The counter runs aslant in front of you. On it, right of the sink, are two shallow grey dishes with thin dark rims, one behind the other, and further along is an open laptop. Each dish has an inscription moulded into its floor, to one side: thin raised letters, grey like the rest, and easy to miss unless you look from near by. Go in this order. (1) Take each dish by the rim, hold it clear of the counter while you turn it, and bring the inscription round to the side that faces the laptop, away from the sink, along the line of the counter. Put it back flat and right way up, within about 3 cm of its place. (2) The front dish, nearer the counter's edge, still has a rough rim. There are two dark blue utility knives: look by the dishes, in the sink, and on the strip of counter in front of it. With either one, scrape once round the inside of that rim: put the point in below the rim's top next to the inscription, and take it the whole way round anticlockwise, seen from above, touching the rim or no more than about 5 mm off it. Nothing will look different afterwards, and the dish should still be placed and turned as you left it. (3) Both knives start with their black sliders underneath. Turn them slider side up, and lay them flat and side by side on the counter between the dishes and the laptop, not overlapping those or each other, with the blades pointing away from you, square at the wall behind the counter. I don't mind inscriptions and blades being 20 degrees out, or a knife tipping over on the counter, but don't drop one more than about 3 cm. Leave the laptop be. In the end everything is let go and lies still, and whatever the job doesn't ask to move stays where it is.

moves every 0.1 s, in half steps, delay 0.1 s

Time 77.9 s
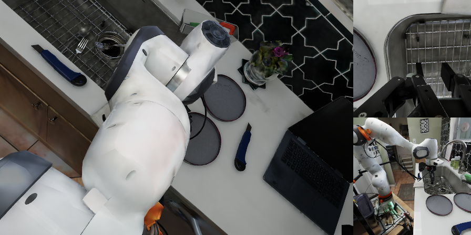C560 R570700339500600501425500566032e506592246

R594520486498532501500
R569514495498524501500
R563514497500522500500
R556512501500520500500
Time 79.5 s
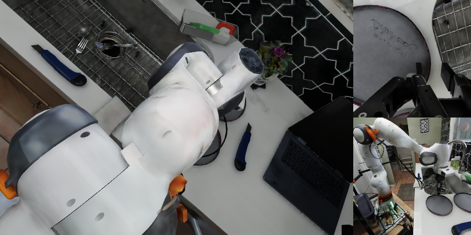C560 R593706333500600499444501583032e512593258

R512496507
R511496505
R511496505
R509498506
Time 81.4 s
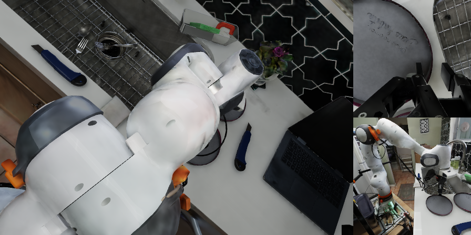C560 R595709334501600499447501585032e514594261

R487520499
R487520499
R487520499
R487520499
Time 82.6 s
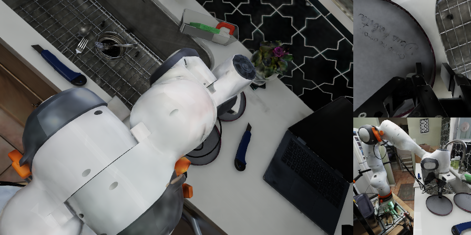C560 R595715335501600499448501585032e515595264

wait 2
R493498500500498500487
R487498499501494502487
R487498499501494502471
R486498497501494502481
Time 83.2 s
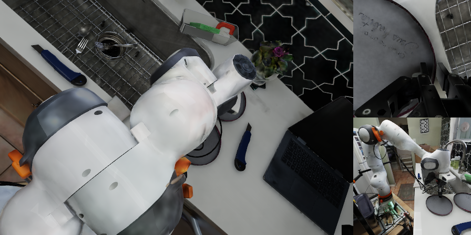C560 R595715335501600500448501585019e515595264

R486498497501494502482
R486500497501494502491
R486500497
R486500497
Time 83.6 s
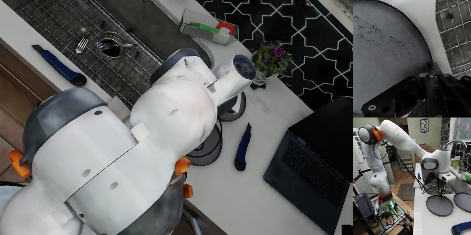C560 R595715335501600500448501585004e515595264

R486500497
R486500497
R486500497
R489500498
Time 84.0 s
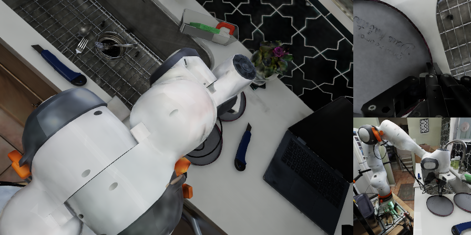C560 R595715335501600500446501584004e515595264

R492500498
R494478499
R497456499
R490452492500486500497
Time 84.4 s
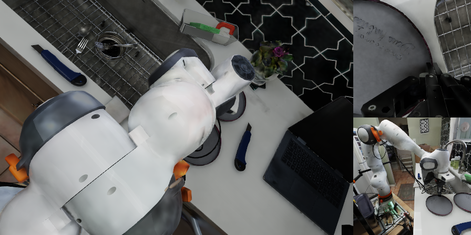C560 R593714335500600501446500584004e514594262

R482454483498468501497
R478466474497456499497
R477478465496448498497
R476486461495446496497
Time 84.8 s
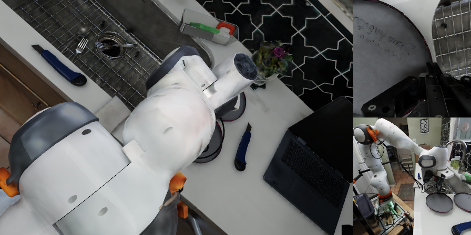C560 R590710333499600502431498573004e512593257

R477488458495444496497
R481486457496444498497
R486486457498444497497
R491484453498444497497
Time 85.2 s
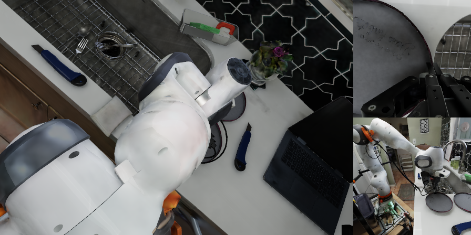C560 R585710328498600501414498550004e510592251

R496484450498444497497
R497484449498444497497
R500484450498444497497
R503484450498444497497
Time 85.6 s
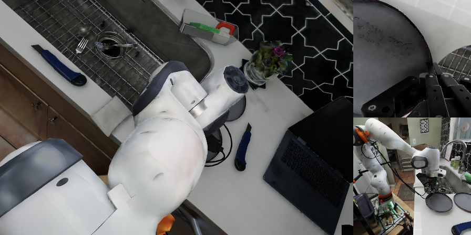C560 R583710322498600501403498524004e508592245

R506484451498444497497
R510484450498444497497
R512484449498444497497
R517484450498444497497
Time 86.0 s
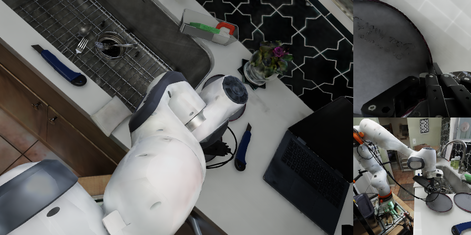C560 R582711316498600501400498495004e507593239

R520482451498444497497
R523482451498444497497
R525482452498444497497
R529482454499444496497
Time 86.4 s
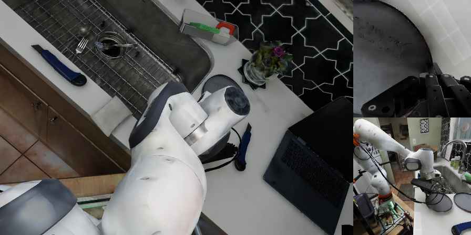C560 R583711310498600501406499466004e506593234

R532482457499444496497
R534482458498446497497
R537482458498446497497
R543482459498446497497
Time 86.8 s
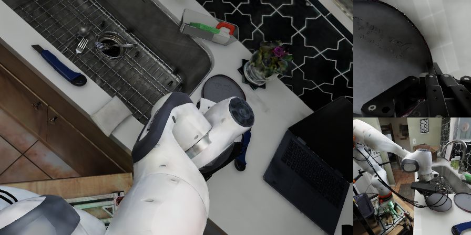C560 R585711304498600501419499441004e507594230

R547482462498444497497
R550482464498444497497
R554480466497446495497
R561476469497446495497
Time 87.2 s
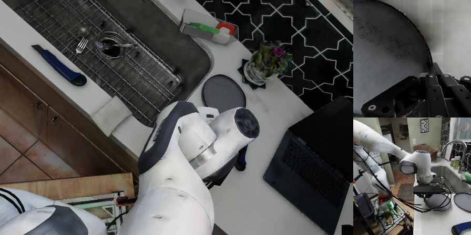C560 R588711300498600502440500420004e508595228

R565474471497446495497
R567474474497446495497
R570476475494446494497
R573480476494446494497
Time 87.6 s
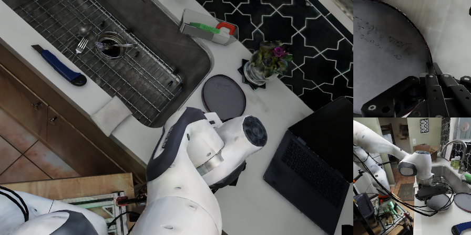C560 R593711297498600503465502406004e510595226

R572484478494450494497
R566484480491462494497
R557490484491478494497
R548496485491490494497
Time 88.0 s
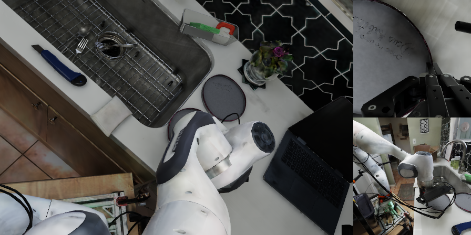C560 R597712296497600504486503401004e513596227

R544496487491496494497
R543498488493500493497
R544498490493500493497
R543498493494502492497
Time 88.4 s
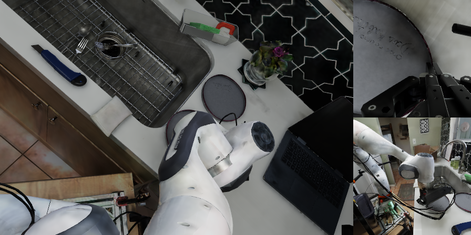C560 R597714295496600502489501401004e514595229

R544498494496502491497
R544498494497502492497
R543496496497502492497
R540494495497502492497
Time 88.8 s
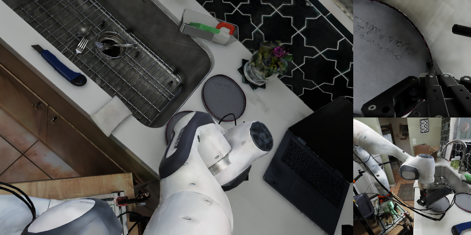C560 R598715295497600501489501401004e515595230

R540492495497502492497
R537492494497502492497
R537492494497502492497
R537492494497502492497
R534490494497502495497
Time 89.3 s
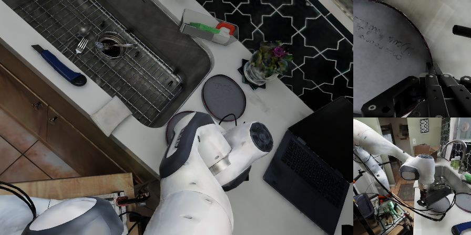C560 R599715295498600502489501401004e515595231

R528490496497502495497
R519492499
R508494502
hold
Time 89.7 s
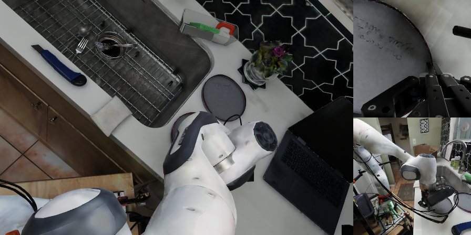C560 R603714295500600500488500401004e515595232

hold
R496500498
R496500498
R496500498
R496500498
R496500498
R496500498
R496500498
R496500498
R496500501
R496500501
R496500501
R496500501
R496500501
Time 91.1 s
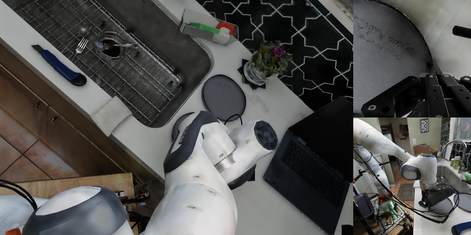C560 R603714294500600500488500401004e515595233

hold
hold
hold
hold
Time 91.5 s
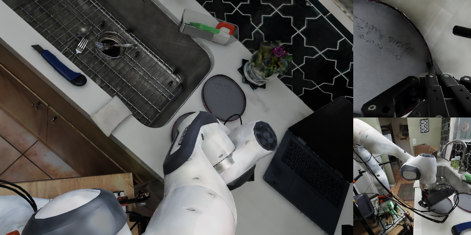C560 R602714295500600500488500401004e515595232

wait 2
R501504497
R499508498
R500508500498500501523
R502506499500500500523
R503504501500500500520
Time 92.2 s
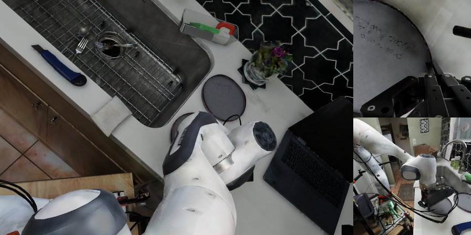C560 R602714294500600500488500401015e515595232

R503504501500500500510
R503504501
R503504501
R503504501
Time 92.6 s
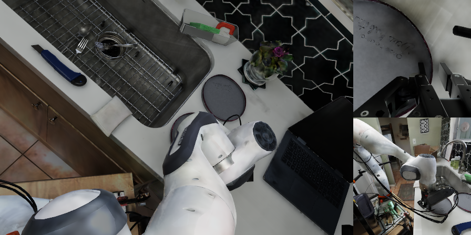C560 R602714294500600500487500401026e515595232

R503504501
R504504502
R502504503
R502502503
R502502503
R502474503
R502446503
R508428512
R511414517
R519426528498504501506
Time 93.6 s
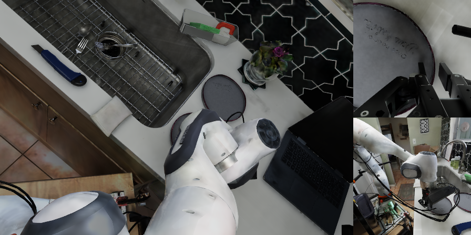C560 R604709297501600501489501401026e515595232

R526444538497506502506
R531464557498506504500
R540480567493506504500
R551492572491506504500
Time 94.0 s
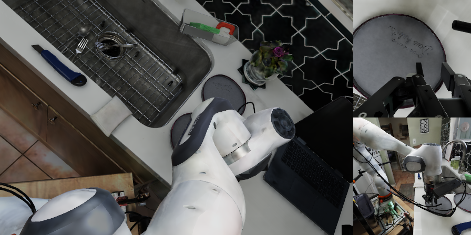C560 R608703305501600505486505401032e516595237

R561500573489504502500
R565502572488504501500
R568504570486502497500
R568506570486502497500
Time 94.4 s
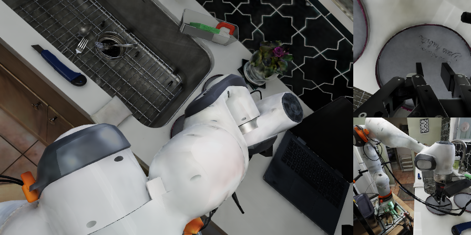C560 R615703317499600506483506402032e517595258

R564508568487500499500
R546508547487500502500
R538510539489500505500
R531508535492500506500e527536566
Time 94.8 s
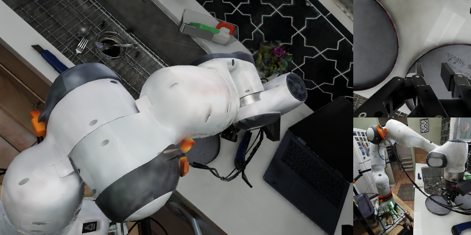C560 R623704326503600502482502402032e517599278

R527504537496500508500e531532549
R521504532498500508500
R514502529498500508500
R511504524498500508500
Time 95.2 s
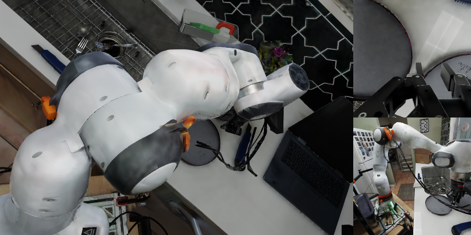C560 R627705330504600501481501402032e519603285

R506504523498500508500
R504506521498500508500
R504506521498500508500
R504506521498500508500e527514508
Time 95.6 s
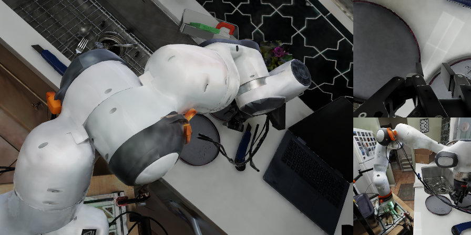C560 R629705333504600500481501402032e521605287

R505506518499500510500e529512504
R501504512499500510500
R497502502497502509500
R493500500496502508500
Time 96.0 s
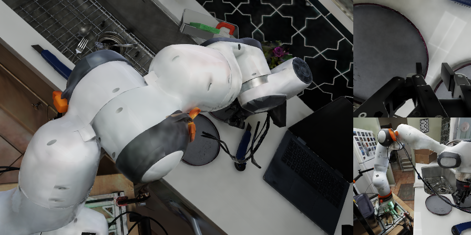C560 R631705336503600501481502402032e523606288

R491502501496502508500
R490502499496502508500
R496502498496502505500
R499500496
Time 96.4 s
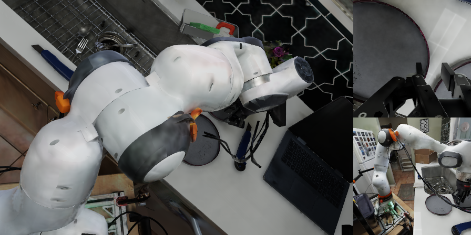C560 R629705336501600501481501402032e524606288

hold
hold
hold
hold
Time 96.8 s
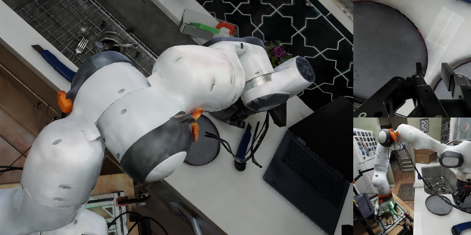C560 R630705336500600500481500402032e524607288

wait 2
R498516501
R498528501
R499532503
R499536503
R502534503
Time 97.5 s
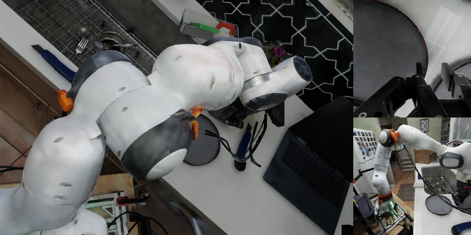C560 R629708335499600497481497402032e525607289

R503532505e511500495
R504526507508500497500e511498491
R505524504508500497500
R504522499505500497500
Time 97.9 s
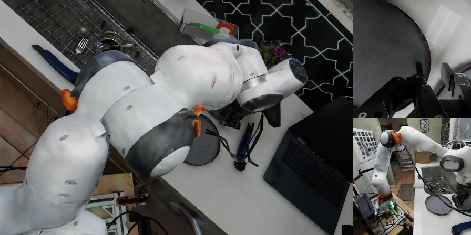C560 R629712336498600498481497402032e526608290

R503520501505500497500
R501522502505500497500
R502518503505500497500
R502514503507500496500
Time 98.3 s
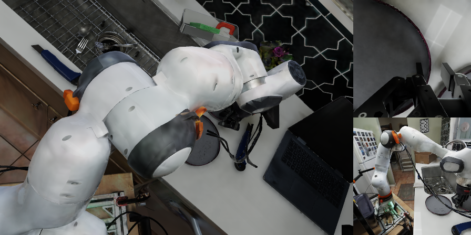C560 R629714335498600497481497402032e527609290

R502512503507500496500
R502510503507500496500
R502508503507500496500
R502508503507500496500
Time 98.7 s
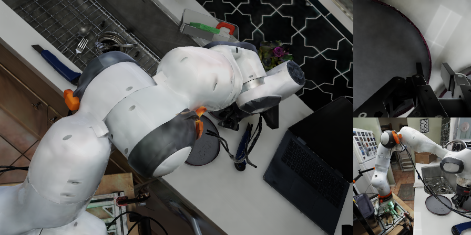C560 R630714336499600497481497402032e527609290

R499506503
R495504503
R495498503
R492498503
